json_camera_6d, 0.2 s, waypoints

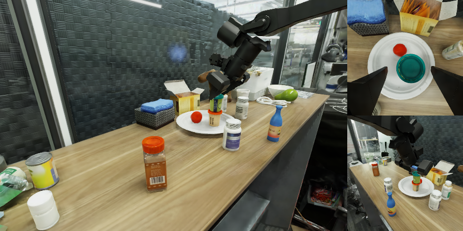R 152 -72 619, -37 67 64, 69 -27 68, 76. Camera 277, -2 -93 -36
{"arm": {"position": [0.152, -0.072, 0.619], "rotation": [-0.629, -0.689, 0.361, 0.686, -0.272, 0.675], "gripper": 0.076}}

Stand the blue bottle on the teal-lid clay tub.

{"arm": {"position": [0.157, -0.082, 0.610], "rotation": [-0.629, -0.689, 0.360, 0.685, -0.271, 0.676], "gripper": 0.077}}
